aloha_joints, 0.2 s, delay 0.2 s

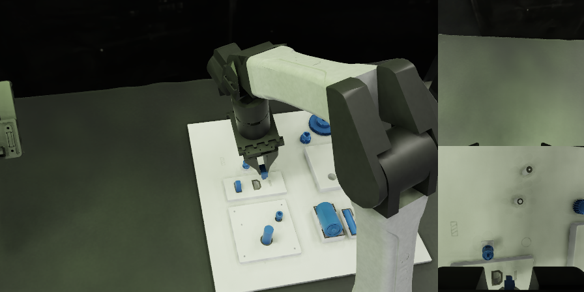R joints 18 112 84 -56 14 18, 336 -171 61, 16 -19 -97, -3 -98 19, 10. L joints 1 74 70 -42 0 0, 332 253 215, 70 1 -72, 1 -100 0, 73. Camera -107 12 714, 61 -14 -78, -20 -98 2
[0.013, 1.284, 1.224, -0.739, -0.001, -0.001, 0.99, 0.308, 1.947, 1.462, -0.986, 0.236, 0.310, 0.13]

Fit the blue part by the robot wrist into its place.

[0.013, 1.284, 1.224, -0.739, -0.001, -0.001, 0.99, 0.356, 1.920, 1.421, -0.919, 0.282, 0.361, 0.00]
